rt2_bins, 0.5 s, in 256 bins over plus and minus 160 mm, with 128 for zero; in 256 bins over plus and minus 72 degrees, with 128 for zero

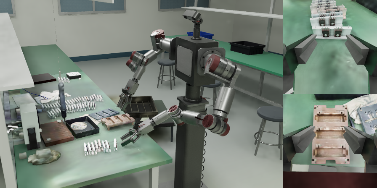R 456 -55 118, 52 6 -85, 13 -99 1, 56. L 530 239 34, 82 -20 -54, -24 -97 0, 56. Camera 930 1679 871, -32 -88 -34, -94 34 0

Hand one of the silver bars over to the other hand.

0 128 128 128 128 128 128 83 133 127 125 128 128 128 83
